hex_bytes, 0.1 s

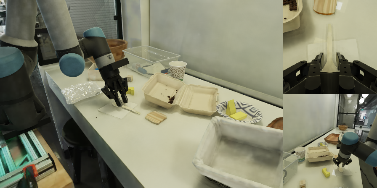R -94 382 695, 34 91 -25, -59 -1 -81, 28. Camera 417, -1 45 89, 100 3 0

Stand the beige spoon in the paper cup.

80080180D800800800AB7
